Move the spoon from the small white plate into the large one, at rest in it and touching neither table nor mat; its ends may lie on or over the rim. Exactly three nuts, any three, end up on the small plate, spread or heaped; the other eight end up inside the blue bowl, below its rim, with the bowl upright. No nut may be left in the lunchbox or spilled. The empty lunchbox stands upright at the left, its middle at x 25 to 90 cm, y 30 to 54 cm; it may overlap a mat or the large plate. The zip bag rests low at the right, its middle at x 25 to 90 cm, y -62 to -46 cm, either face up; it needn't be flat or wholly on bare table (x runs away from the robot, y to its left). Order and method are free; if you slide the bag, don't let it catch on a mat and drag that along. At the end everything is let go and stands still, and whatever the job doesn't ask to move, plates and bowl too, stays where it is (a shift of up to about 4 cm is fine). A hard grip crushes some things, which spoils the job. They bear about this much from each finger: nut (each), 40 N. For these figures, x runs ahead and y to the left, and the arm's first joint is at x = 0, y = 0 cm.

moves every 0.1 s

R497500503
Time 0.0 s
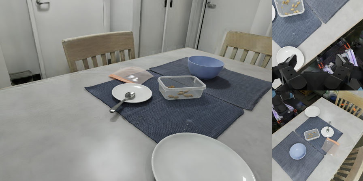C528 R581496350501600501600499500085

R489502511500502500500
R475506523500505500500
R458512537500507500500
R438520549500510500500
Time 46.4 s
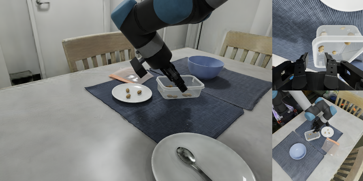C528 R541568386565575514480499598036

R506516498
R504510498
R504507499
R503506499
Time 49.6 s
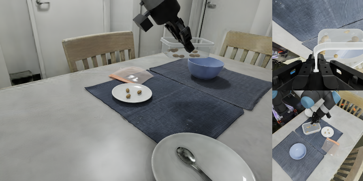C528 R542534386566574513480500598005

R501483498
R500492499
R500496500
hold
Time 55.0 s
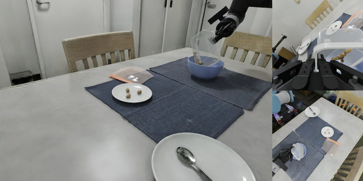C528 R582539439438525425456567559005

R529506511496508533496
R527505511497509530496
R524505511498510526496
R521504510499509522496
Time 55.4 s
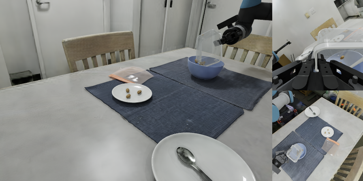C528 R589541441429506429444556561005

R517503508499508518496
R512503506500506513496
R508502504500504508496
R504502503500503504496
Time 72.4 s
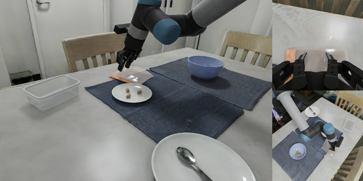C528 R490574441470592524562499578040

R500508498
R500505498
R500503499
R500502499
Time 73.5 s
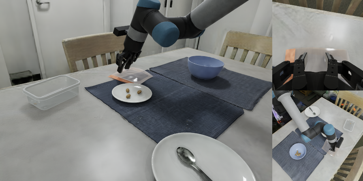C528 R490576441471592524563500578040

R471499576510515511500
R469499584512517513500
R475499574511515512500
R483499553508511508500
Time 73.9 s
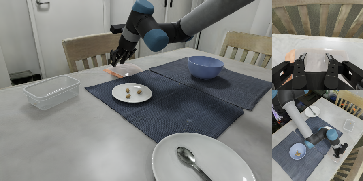C528 R482576458466587535571499570040

R491499533505507505500
R497499519502504503500
R500499511
R501499506
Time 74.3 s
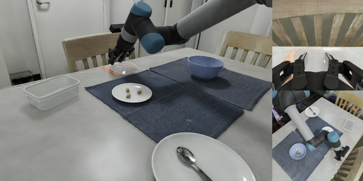C528 R480576466464584540575500566040

R502499504
R502499503
R502499503
R502499503
R502499503
R502499503
R502499503
R502499503
R502499503
R502499503
R502499503
R528499533501502501500
R591499596504505503500
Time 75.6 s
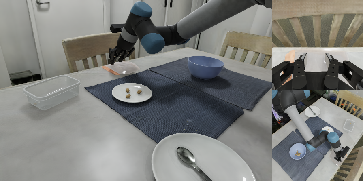C528 R481576468464584541576500565040

R590499594504505503500
R578499580503504503500
R622500607505506504500
R599500583504505503500
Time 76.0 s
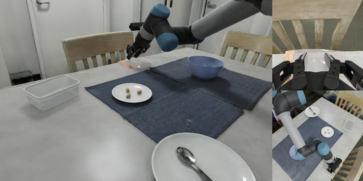C528 R499576488463582545578501563040

R581500566503504502500
R588500565504504502500
R564500545503503501500
R548500533502502501500
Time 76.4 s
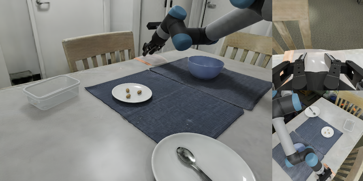C528 R522576506463579549580500560040

R531500520
R518500511
R510500506
R507499504
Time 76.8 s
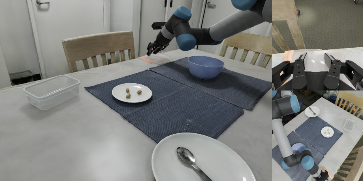C528 R527576509463579550581500559040

R505499503
R504499503
R504499503
R504499503
R504500502
R504500502
R504500502
R504500502
R504500502
R504500502
R504500502
R511500510501502500500
R532500531503506501500
R563500560506511503500
R600500587509516505500
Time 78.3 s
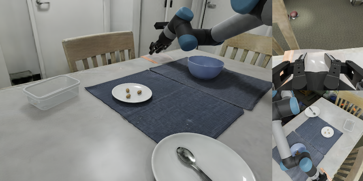C528 R530576513464578552582500557040

R589500576508514504500
R614500584510517505500
R589501561507513504500
R610501566509516504500
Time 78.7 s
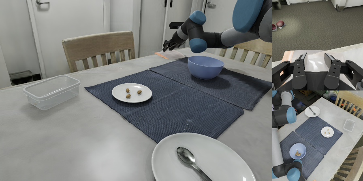C528 R553576533468572562589500546040

R624501565510518505500
R603501551508514503500
R604501545508514503500
R585501533506511502500
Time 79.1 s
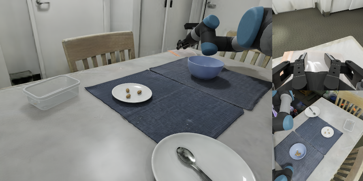C528 R581575548474565572594500534040

R562501522504508502500
R541501514503505501500
R524501507501503501500
R514501504
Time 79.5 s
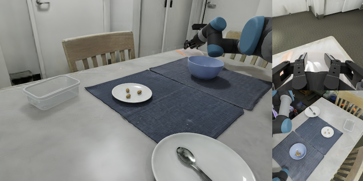C528 R591575552477563575596500529040

R509501502
R507501501
R506501501
R505501501
R505501501
R505501501
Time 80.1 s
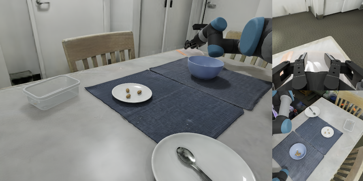C528 R592576553477562575596500529040

R505501501
R505501500
R505501500
R505501500
R505500500
R505500500
R505500500
R506493499497501499500
R509475494491501497500
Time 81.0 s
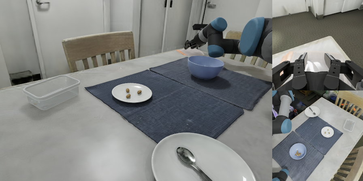C528 R592575553478563575596500529040

R514451483484501495500
R518425467476501493500
R520407450472501492500
R520401438472500491500
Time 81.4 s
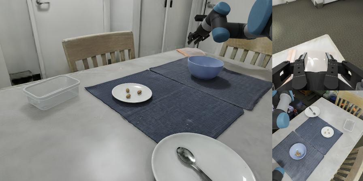C528 R595563546482576562596501528040

R517413441476500493500
R513435455484499495500
R509455471491499497500
R506470484496500498500
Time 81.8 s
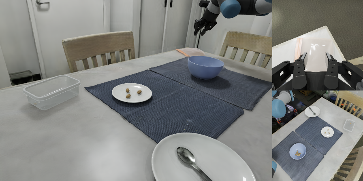C528 R598549535485586548596501528040

R505479493
R504484497
R503486499
R503488500
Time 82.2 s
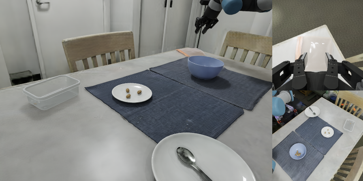C528 R599546533486587547596500528040

R502491501
R502494501
R501498501
hold
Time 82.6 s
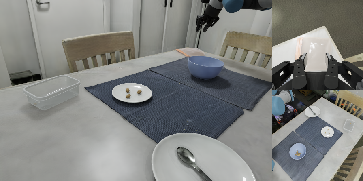C528 R599544533486587548596500528040

hold
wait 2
R499502501
R499502500
R499503500
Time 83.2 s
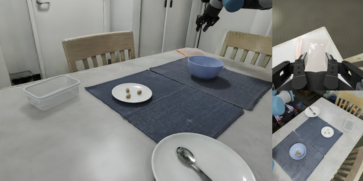C528 R599543533486586548596500528040

R499504500
R499504500
R499504500
R499503500
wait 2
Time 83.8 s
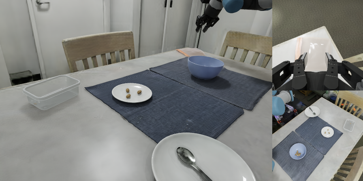C528 R599544533486587548596500528040

hold
hold
hold
hold
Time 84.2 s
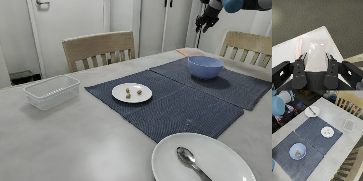C528 R599544533486587548596500528040

hold
hold
hold
hold
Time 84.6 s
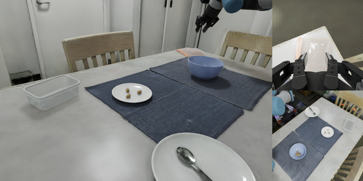C528 R599544533486587548596500528040

done
